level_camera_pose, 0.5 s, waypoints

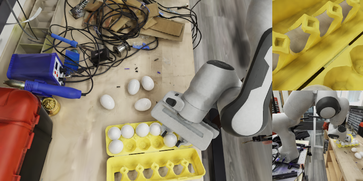R 120 658 152, -38 76 -52, -80 1 60, 44. Camera 711, 1 89 45, 100 -1 0
R530665288462576448420501560044

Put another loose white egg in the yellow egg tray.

R530664288462577449420501560040
